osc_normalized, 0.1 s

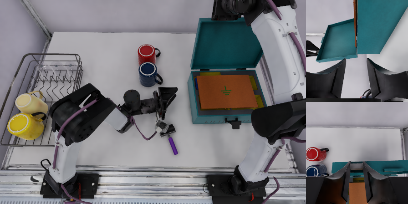R 526 -216 316, 82 0 -57, 1 -100 1, 26. L 332 -85 99, 18 -98 -2, -1 2 -100, 45. Camera -1 0 728, 43 0 -90, 1 -100 0

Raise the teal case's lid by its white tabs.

[0.000, 0.000, 0.000, 0.000, 0.008, 0.000, 0.77, 0.000, 0.000, 0.000, 0.000, 0.000, 0.000, -0.02]
